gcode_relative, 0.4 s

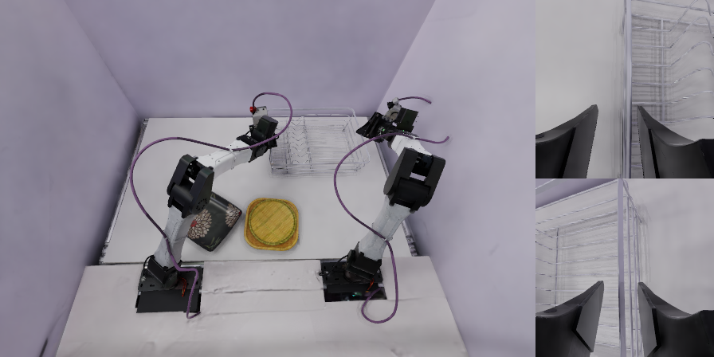R 542 -441 127, 84 22 -49, -2 -90 -44, 36. L 521 -28 106, 84 -10 -54, 2 -98 22, 40. Camera -123 1 852, 52 -3 -85, -3 -100 2

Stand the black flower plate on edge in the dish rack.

T1 G91 G1 X-0.2 Y14.9 Z55.3 A1.1 B2.3 C5.5 S35.6
T2 G91 G1 X-21.4 Y44.2 Z36.7 A2.2 B-0.2 C-0.9 S40.4
